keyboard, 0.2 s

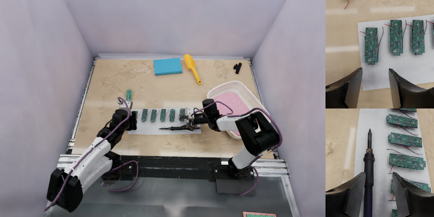R 83 916 403, -93 37 5, 0 -14 99, 47. L -190 896 409, 15 64 76, 99 -9 -12, 45. Camera 977, -2 88 48, 100 2 0

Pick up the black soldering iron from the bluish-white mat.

L> f2
